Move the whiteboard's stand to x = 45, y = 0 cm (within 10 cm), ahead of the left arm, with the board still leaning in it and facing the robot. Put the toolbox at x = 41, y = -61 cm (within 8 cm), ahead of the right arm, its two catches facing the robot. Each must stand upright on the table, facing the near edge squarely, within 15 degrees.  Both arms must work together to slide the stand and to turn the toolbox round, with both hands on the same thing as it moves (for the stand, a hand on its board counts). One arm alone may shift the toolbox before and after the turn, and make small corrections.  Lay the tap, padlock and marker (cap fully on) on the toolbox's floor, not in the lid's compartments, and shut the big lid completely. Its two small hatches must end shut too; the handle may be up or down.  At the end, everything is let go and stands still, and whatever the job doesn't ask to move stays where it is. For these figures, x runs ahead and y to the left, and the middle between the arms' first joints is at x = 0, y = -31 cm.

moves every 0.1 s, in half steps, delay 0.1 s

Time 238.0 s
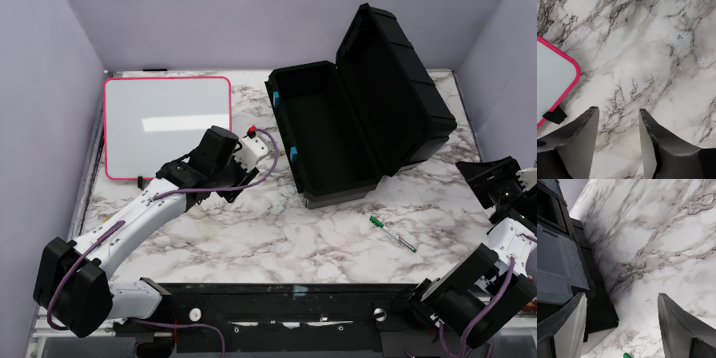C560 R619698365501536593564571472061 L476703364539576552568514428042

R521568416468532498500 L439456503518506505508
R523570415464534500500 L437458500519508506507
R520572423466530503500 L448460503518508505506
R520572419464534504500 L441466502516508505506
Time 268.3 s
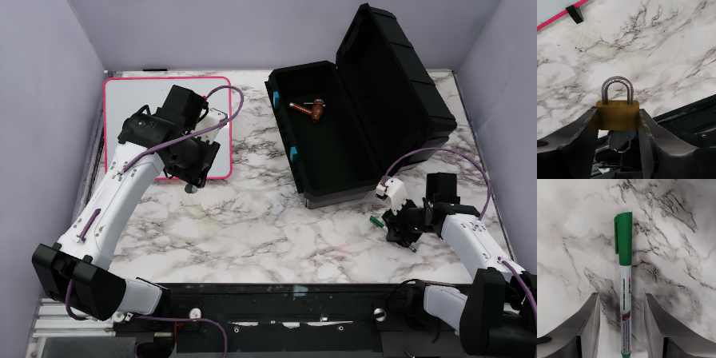C560 R578733345459584536568502574037 L458686358517592536590500457035

R501516506
R501514506
R501510506
R502506504
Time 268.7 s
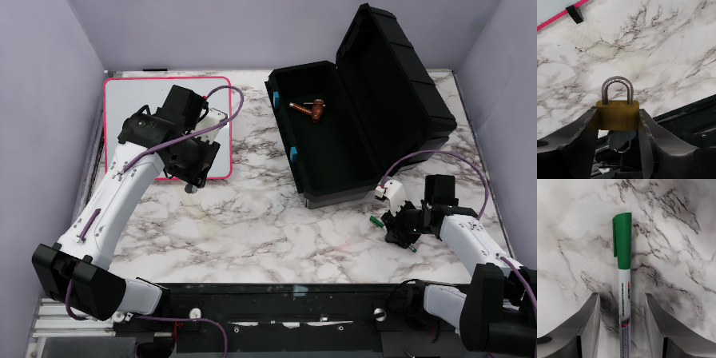C560 R578735345459583537568501574037 L458686358517592536590500457035

R503506501
R500500500500500500500
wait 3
R500498500
hold
R500498500500500500463
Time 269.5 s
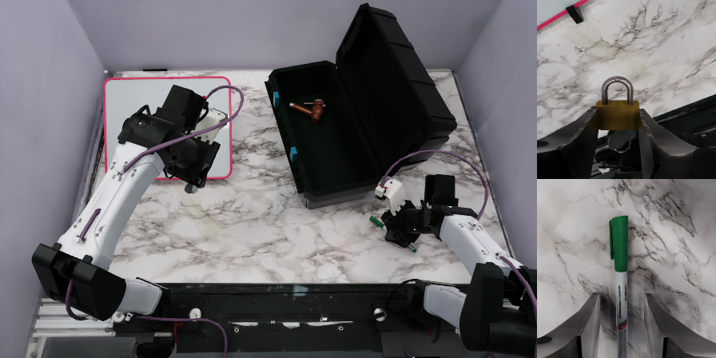C560 R578735346459583537568501574037 L458686358517592536590500457035

R500498500500500500463
R500498500500500500475
R500498500500500500492
R500498500500500500492
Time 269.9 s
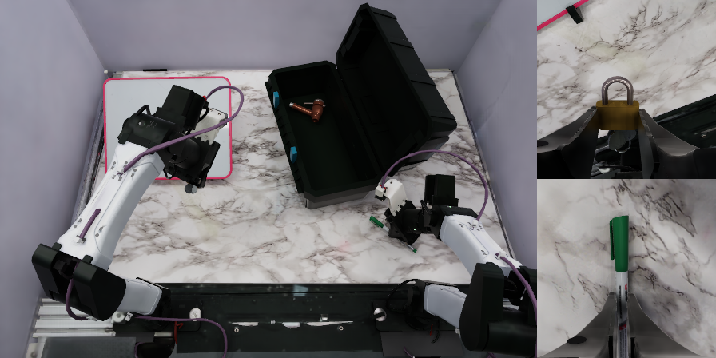C560 R578735346459583537568501574009 L458686358517592536590500457035

R500498500500500500492
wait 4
R498458501
R496418500
R490382503502504499492
R484366503502506499492
R460376486496522500492
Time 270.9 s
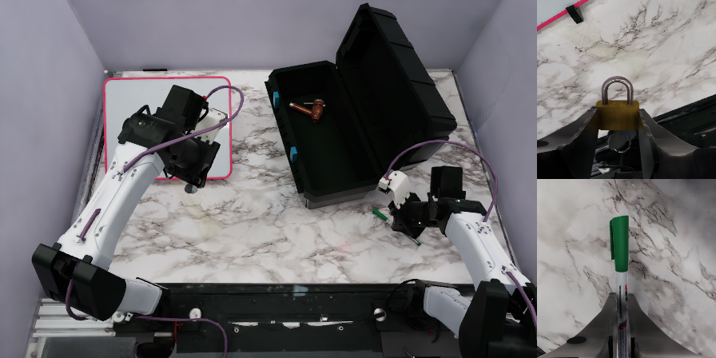C560 R577720348459581541568497574009 L458686358517592536590500457035

R443388475487536500492
R432398471487552500492
R433402477488566499492
R438410497492576497492
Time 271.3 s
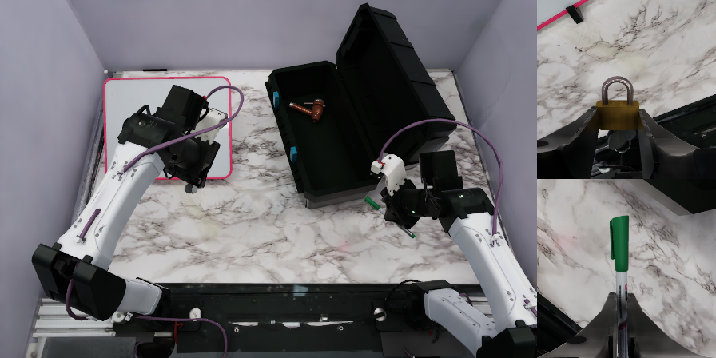C560 R565703344461582542574500568009 L458686358517592536590500457035

R440416514495584498492
R451432546499582498492
R461448570503578496492
R467458583505570497492
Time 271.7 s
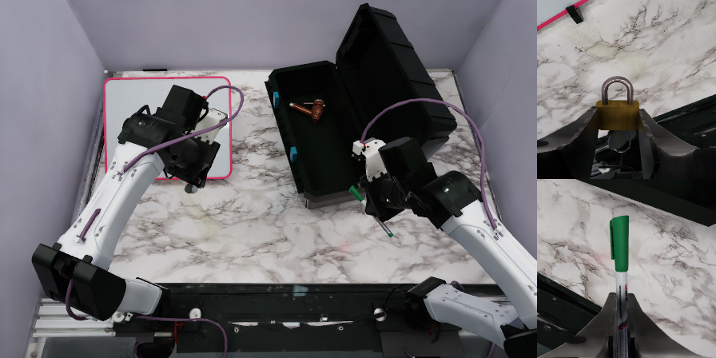C560 R552691347477585547591501542009 L458686358517592536590500457035

R471466595510558497492
R471470599513548500492
R473476604515542499492
R478478587515532499492
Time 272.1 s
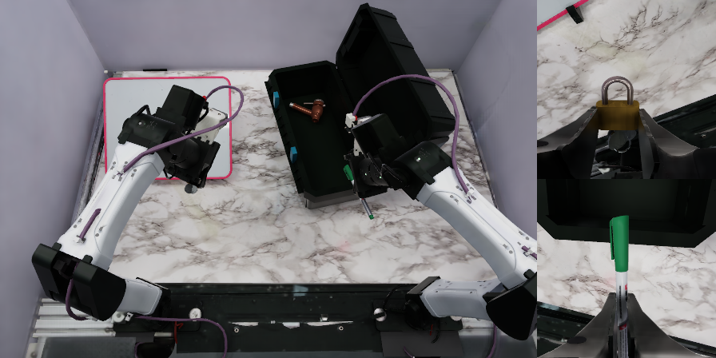C560 R548690358488586549597500524009 L458686358517592536590500457035

R477476594518530500492
R475476599519530502492
R471474612521532501492
R479478597518528500492
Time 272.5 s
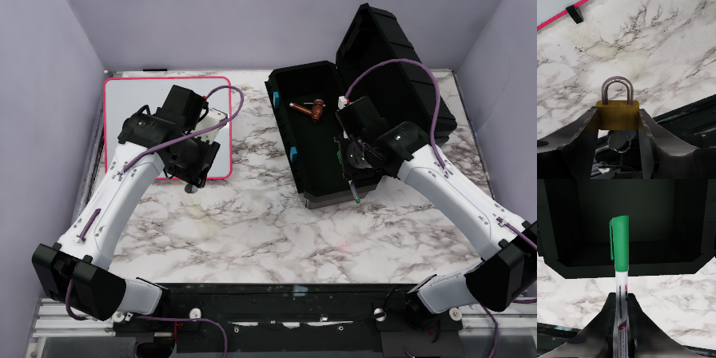C560 R543689367492585551599500517009 L458686358517592536590500457035

R486488598518530500492
R491494600516532501492
R489498614516534501492
R492498597515530499492
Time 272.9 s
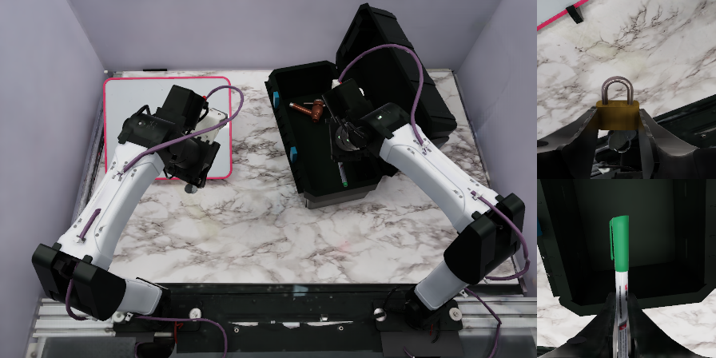C560 R540690379497585552600499507009 L458686358517592536590500457035

R498510595514530497492
R503514592513532498492
R506520606513534498492
R509520591513530498492
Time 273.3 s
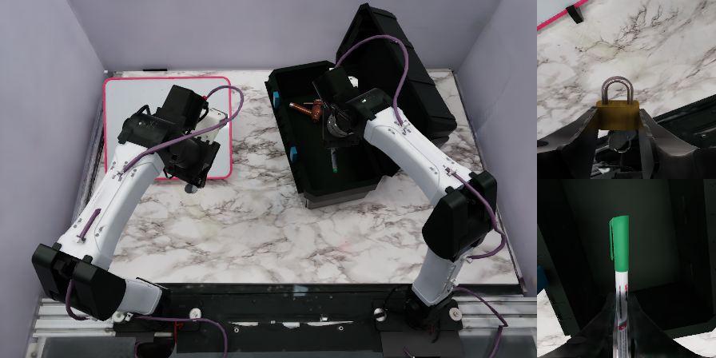C560 R538695390502585552600499497009 L458686358517592536590500457035

R513528585512530497492
R512530583512530497492
R510530598513532498492
R510528584513528498492
